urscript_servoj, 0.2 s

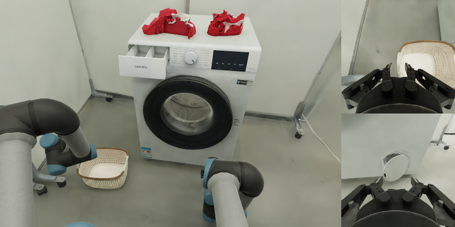R joints -177 22 61 -236 -97 4, 699 -117 87, 89 -9 -46, -10 -100 0, 85. L joints -148 -17 86 -183 -102 24, 582 708 233, 44 3 -90, 8 -100 0, 40. Camera -126 26 1218, 76 12 -64, 15 -99 0
servoj([-3.0911, 0.3802, 1.0680, -4.1143, -1.7003, 0.0679]) # right
rq_move(1) # right
servoj([-2.5910, -0.2903, 1.4956, -3.1889, -1.7760, 0.4251]) # left
rq_move(135) # left

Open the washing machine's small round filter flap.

servoj([-3.1342, 0.3692, 1.1379, -4.1769, -1.6785, 0.0522]) # right
rq_move(0) # right
rq_move(136) # left
